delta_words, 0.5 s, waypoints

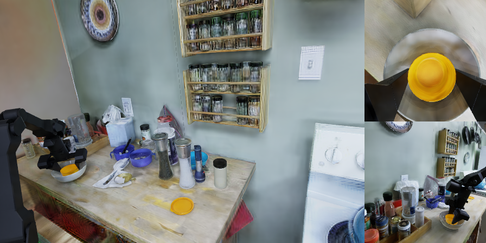R -554 486 823, -7 94 34, 98 0 20, 69. Camera 533, -3 35 94, 100 10 0

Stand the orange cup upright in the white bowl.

R down 9 away 1 tipaway 0 close 6
